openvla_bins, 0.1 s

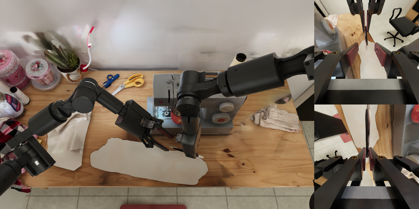R 138 186 881, 17 51 85, 31 -84 44, 8. L 38 143 877, 69 55 47, -36 82 -44, 45. Camera 1050, 0 -47 -88

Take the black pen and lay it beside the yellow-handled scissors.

128 128 128 128 128 128 0 137 135 135 128 128 127 134
